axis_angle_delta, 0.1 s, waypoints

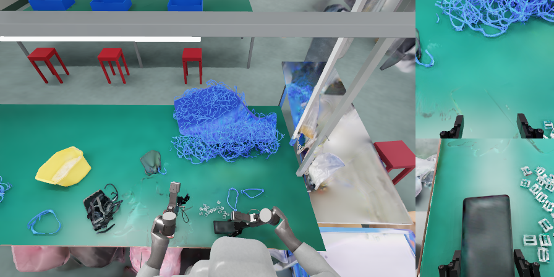R 332 -43 32, 0 69 -72, 100 0 0, 69. L 467 238 148, 80 -9 -59, -13 -99 -1, 70. Camera -45 72 1249, 64 1 -77, 2 -100 0

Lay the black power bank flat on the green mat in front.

right position: 0.0 0.3 -0.8; rotation: 0.87 0.01 0.49 0.6; gripper: 4.5
